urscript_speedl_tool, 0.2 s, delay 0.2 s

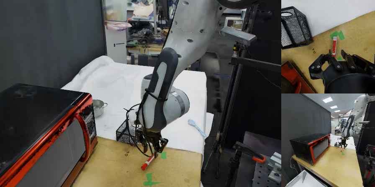R 43 627 657, 0 100 0, 83 0 -56, 48. Camera 676, 0 47 88, 100 0 0

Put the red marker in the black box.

speedl(in_tool([0.001, 0.001, 0.022, 0.00, 0.00, 0.00]), a=5)
rq_move(115)
